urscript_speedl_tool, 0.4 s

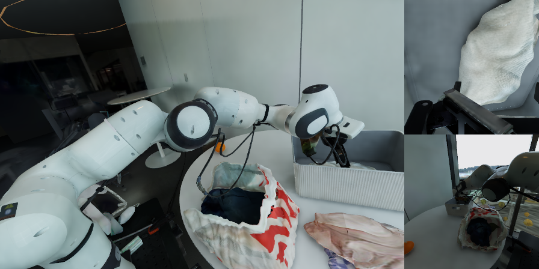R 469 461 551, 39 92 4, 36 -19 91, 88. Camera 557, -8 40 91, 98 20 0

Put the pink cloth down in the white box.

speedl(in_tool([-0.060, 0.031, -0.194, 0.00, 0.02, 0.00]), a=5)
rq_move(0)
